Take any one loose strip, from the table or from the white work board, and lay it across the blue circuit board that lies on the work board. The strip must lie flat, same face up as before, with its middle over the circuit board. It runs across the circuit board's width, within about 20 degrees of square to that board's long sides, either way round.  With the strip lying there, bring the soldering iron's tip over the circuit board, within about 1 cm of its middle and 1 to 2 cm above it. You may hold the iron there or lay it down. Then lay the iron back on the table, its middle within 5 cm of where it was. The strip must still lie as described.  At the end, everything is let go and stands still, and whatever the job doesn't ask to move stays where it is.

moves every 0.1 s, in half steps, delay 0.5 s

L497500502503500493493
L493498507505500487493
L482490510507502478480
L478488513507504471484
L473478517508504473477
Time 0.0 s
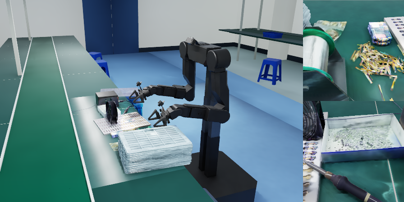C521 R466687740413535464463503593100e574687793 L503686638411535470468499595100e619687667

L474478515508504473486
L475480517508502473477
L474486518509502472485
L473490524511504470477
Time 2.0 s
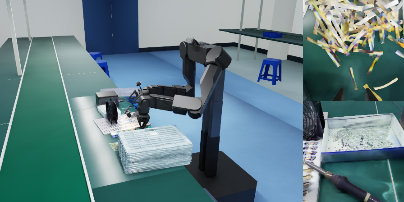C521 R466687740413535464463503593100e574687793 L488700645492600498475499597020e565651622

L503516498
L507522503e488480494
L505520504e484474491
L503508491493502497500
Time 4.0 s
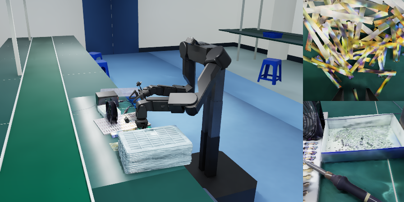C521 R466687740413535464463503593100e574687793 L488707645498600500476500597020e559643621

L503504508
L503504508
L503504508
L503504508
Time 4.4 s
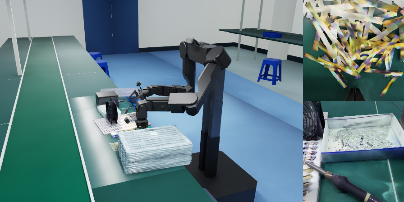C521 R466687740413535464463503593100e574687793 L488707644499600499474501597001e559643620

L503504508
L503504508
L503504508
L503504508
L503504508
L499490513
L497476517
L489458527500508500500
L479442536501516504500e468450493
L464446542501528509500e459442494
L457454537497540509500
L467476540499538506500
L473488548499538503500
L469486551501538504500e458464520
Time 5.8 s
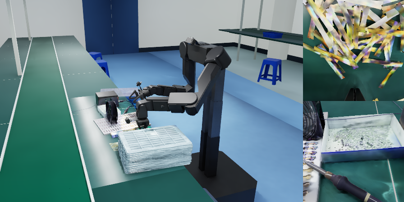C521 R466687740413535464463503593100e574687793 L490707646503600501475500597001e558642620

L462476543502538506500e454452518
L460472533496540505500
L463480541498536504500
L470488548499536503500
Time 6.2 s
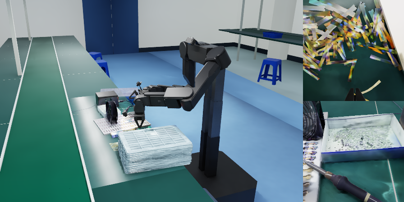C521 R466687740413535464463503593100e574687793 L485702653501600499501501600001e552634620

L467484547501538504500
L461478539499536506500e458460531
L461478539499536506500e455456536
L463476538496538505500
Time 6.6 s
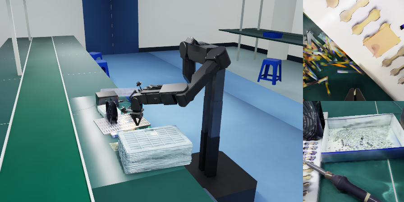C521 R466687740413535464463503593100e574687793 L481701661501600500528500596001e546628624

L465482541498536504500
L468486544499538503500
L466484538499534506500
L468480524497520507500
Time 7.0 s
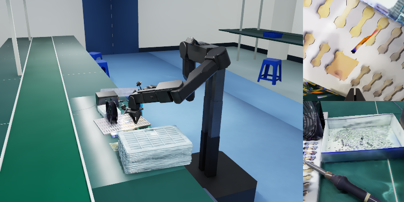C521 R466687740413535464463503593100e574687793 L477701669501600501553498585001e539625630

L474480518498516504500
L478484520498520504500
L474484523499518506500
L477482523499516506500e481476528
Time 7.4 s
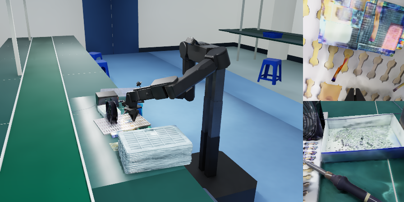C521 R466687740413535464463503593100e574687793 L473701677502600501574498567001e533621637

L479482515498512504500e483476521
L481480515498512504500
L480482521501512504500
L483484524499514503500
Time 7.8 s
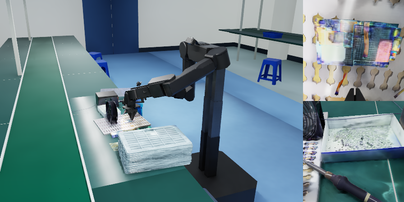C521 R466687740413535464463503593100e574687793 L471700681502600501582498557001e530619642

L483484517498510504500
L484482511499504506500
L489484505
L489484505
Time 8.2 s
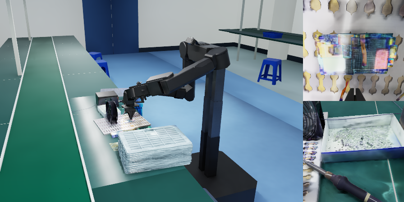C521 R466687740413535464463503593100e574687793 L469700683501600501587498550001e527617646

L490484507
L490484507
L492486506
L495492506
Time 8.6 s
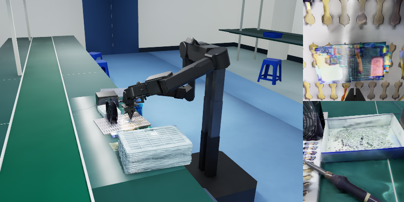C521 R466687740413535464463503593100e574687793 L468700685502600501589498546001e526617649

L499496506
L499496506
L499496506
L499498506
L501498504
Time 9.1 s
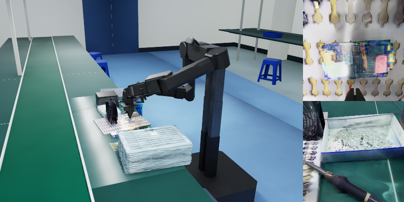C521 R466687740413535464463503593100e574687793 L467699684500600500589500546001e526616649

L501498504
hold
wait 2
L494506509500496500500
L491514518500494500500
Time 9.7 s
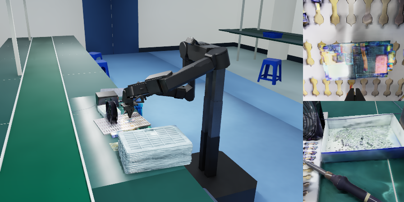C521 R466687740413535464463503593100e574687793 L467698684500600500589500545001e526616649

L492520523500494500500
L494524512499492498500
L498530501499490496500
L500530500501492497500
L501526504501492497500
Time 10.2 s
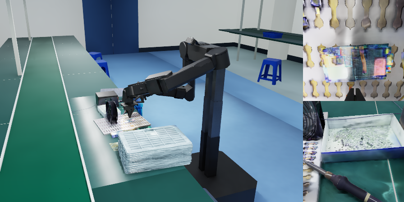C521 R466687740413535464463503593100e574687793 L466698686499600500589500545001e525616650

L503524501498494497500
L503524501
L503526498
L505526494
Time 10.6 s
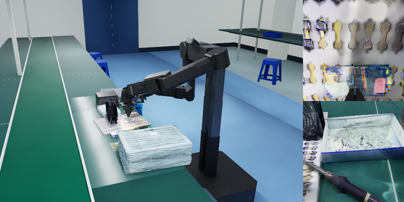C521 R466687740413535464463503593100e574687793 L464699690499600500588501548001e524617655

L509522492
L509518492
L509516492
L508516490
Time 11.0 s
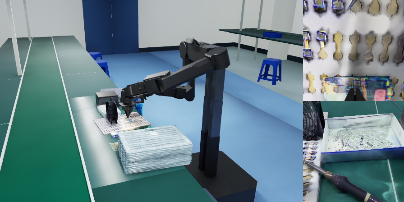C521 R466687740413535464463503593100e574687793 L463701692498600500587501550001e523618657

L509516492
L506514491
L504510492
L501504494
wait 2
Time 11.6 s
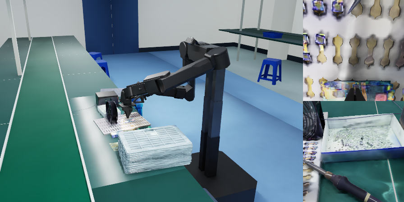C521 R466687740413535464463503593100e574687793 L463702692499600501586501550001e523619658

hold
R497502499503494498500 L501502497500500500514
R496506498507486495500 L501502497500500500510
R488506501511476495491 L500490500500500500506
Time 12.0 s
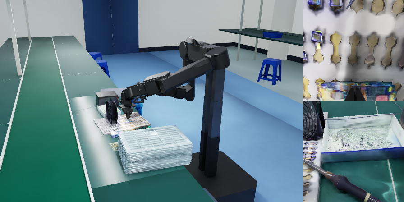C521 R466687740413535464463503593100e574687794 L464704691500600500586500551001e523619658

R480510506517470493491 L500478500
R479514508519470492489 L506466501506496505500
R481516504516470491494 L513460501512490511500
R481518501518468490490 L522460497517486517500
R479520505518468490494 L528468502520484522500
R477516506518470490490 L538476510523488523500
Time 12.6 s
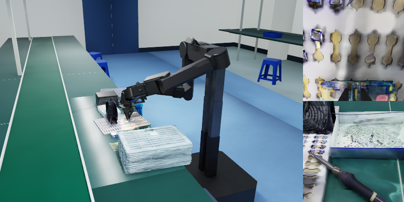C521 R466688739420540455451501587093e570685799 L464704691500600499586500551010e524619657

R481520508519470489493 L548486513524488520500
R482520505518470490490 L550490512524486520500
R479520508518470490494 L546484510522484521500e565544436
R479522508518470490490 L543480506522484521500e567544442
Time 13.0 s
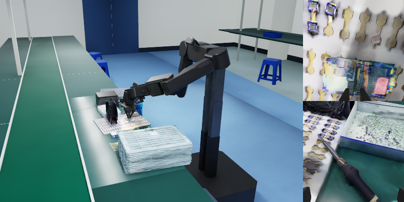C521 R464690738436550442432496573079e558681809 L466700687491600503578505562010e529620645

R478522510518472490494 L543480509525482522500
R478522510518472487490 L541480503520482522500
R478522510519470489494 L541478503522484524500
R476518512518472490490 L541478503522484524500
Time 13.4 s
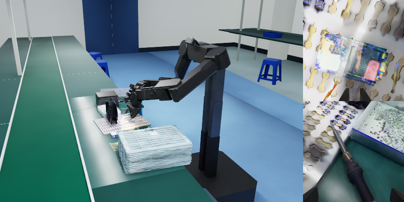C521 R462693737454561435416495554065e545674815 L472699685473596513567509574010e539625630

R478520513518474487494 L542482500521482520500
R483518514511486492500 L526482506514490512500
R484520511507496495500 L519480506511494512500
R495530511507494495500 L511476502513490515500
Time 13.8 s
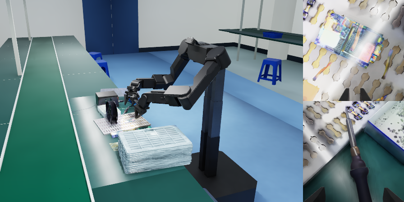C521 R460696736475570433405496532052e531666817 L479697683456588519553509584010e552633621

R493530507508494497500 L519482496514490512500
R490518500504496499500 L520490498508492509500
R493514497 L513484501506494508500
R496518498 L508478504508496509500
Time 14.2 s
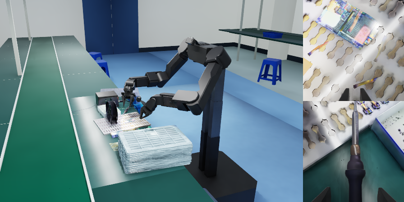C521 R458698736489576436401499515043e520660814 L485697682444580522542505590010e562640616

R498518494 L507480500508496509500
R500516490 L509486496507494507500
R501510487 L504486499503496505500
R501504487 L502486503
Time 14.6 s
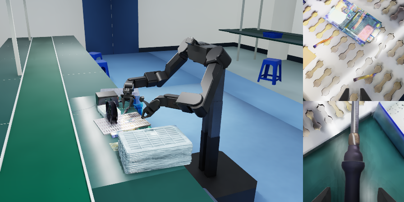C521 R457703738492579439401499512043e518658814 L488697681437575522535503593010e567643615

R500502490 L498482504
R500500490 L498484504
R500500490 L498484504
R500500490 L498484504
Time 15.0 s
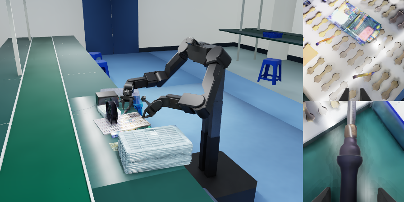C521 R456706738492579439401499512043e518658813 L489696680434572522532501595010e570644614

R500502493 L498488501
R501502497 L497492499
L498496497
L498496497
hold
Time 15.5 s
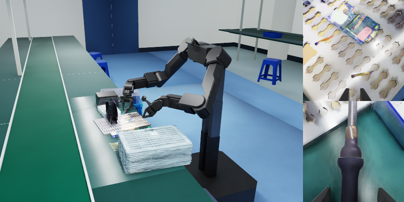C521 R457706738492579439401500512043e518659813 L490695681433571522532501595010e570645614

hold
hold
hold
R501500497499500498460
R499500498499500498460
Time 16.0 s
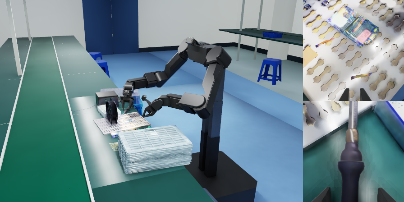C521 R457706737492579439401500512043e518659812 L490694681433570522532500595010e570644614

R499500498500500500473
R500498500500502500486
R500498500500500500486
R502498499500500500486
R502490499
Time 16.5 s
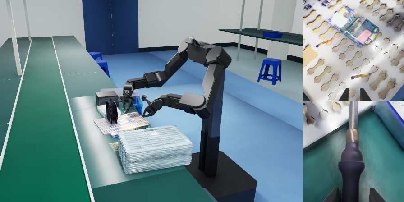C521 R457706737493579439401500511022e518659812 L490694681433570522532500595010e571644614

R504478495504500499490
R514462481512498499490
R524450464516498501490
R535450442515496504490
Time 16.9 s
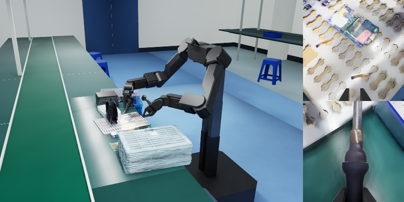C521 R457706737493579439401500512016e517659812 L490694681433570522532500595010e571644614

R540460435512494504490
R539472444508494502490
R525480466506496501490
R519486475506496501490e488490496
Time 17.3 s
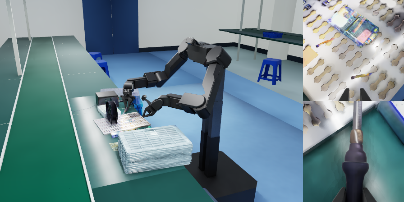C521 R458703737495584446401502514016e517659811 L490694681433570522532500595010e571644614

R516488477506498501490e484484501
R513488484508496504490
R510488490
R507490493504500502490
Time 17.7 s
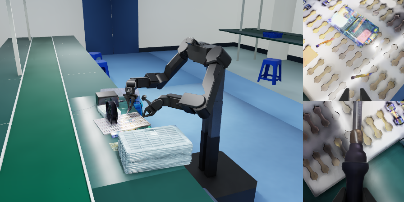C521 R465698727495589454401501512016e517661806 L490694681433570522532500595010e571644614

R509494492e485482506
R506494488e481476508
R506496498504496502490
R496498512
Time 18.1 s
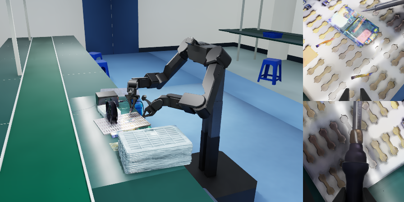C521 R468697722496590458401501511016e515660805 L490694681433570522532500595010e571644614

R496500512
R495500511e491484516
R496500512e491484516
R493496517
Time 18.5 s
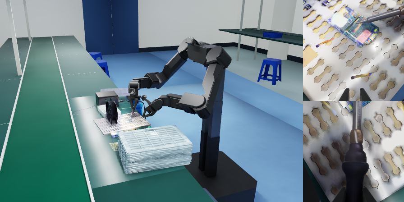C521 R471697718498591459401502510016e513659803 L490694681433570522532500595010e571644614

R490492517
R489492515
R491494511
R495496506
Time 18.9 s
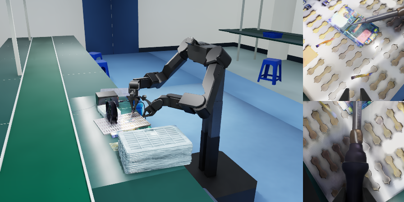C521 R472698717498591459401502510016e513658804 L490694681433570522532500595010e571644614

R499496503
hold
hold
hold
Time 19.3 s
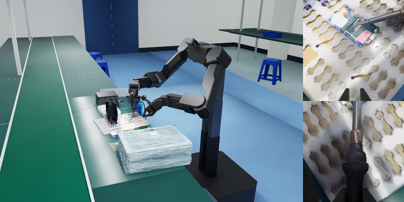C521 R471698718497592460401501510016e512657805 L490694681433570522532500595010e571644614

hold
hold
R498502501
hold
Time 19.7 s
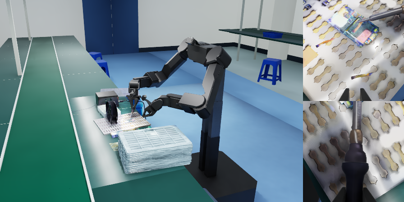C521 R471697719497592460401501511016e512656805 L490694681433570522532500595010e571644614

R497502499
R496502498
R494502499e486482505
R495502496e483480504
R496508505
R501510502
R504512499
R503512501
R503512501
R502508499
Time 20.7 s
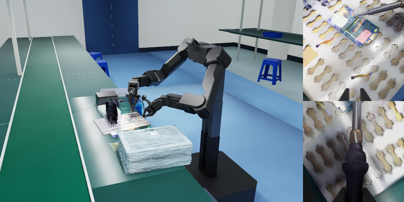C521 R470695718496591459401500511016e510654806 L490694681433570522532500595010e571644614

R502504499
hold
hold
hold
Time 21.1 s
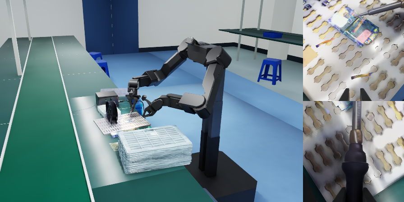C521 R470696719496591460401500511016e510654806 L490694681433570522532500595010e571644614

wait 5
R494496509
R490494517498500501490
R470498538490502502490
R455506561485502503490
R456512567493508500490
R462518561493508500490
R472518544485502503490
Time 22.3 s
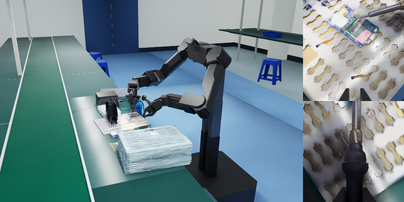C521 R470697719497591460401501511016e510654807 L490694681433570522532500595010e571644614

R470526552491504501490
R474526557494506499490
R480522541494506499490
R486522529
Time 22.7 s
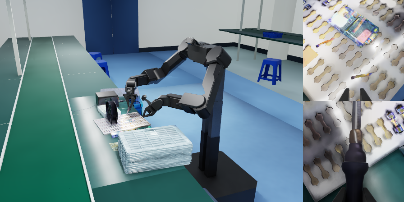C521 R464697726495587450401500510016e510651812 L490694681433570522532500595010e571644614

R492522523499504498490
R493520522497502499490
R495518521
R495514521
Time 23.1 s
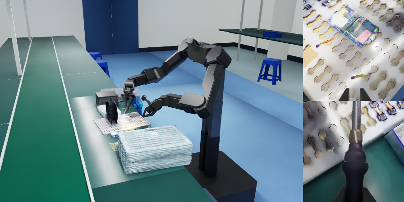C521 R459700732494581442400500510016e511650815 L490694681433570522532500595010e571644614

R496514515500504500490
R497516514498502501490
R500516514
R499512513
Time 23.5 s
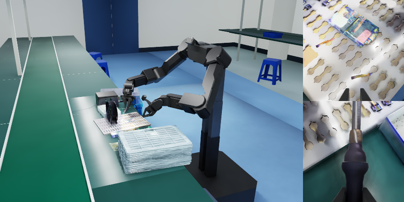C521 R458703734494580440401500510016e512650816 L490694681433570522532500595010e571644614

R500506510
R498506508
R500504507
R500504507
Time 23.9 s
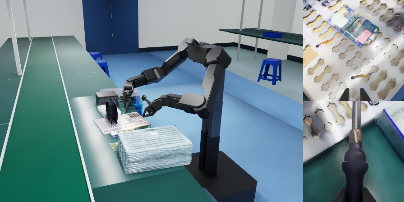C521 R457705735493579439401500510016e512650816 L490694681433570522532500595010e571644614

R500502507
R502502506
R501502504
R501500504
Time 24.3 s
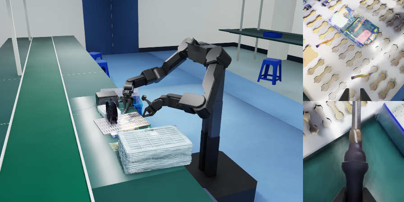C521 R457705735493579439401500511016e512650816 L490694681433570522532500595010e571644614

R498500504
hold
R500500500500500500522
R500500500500500500522
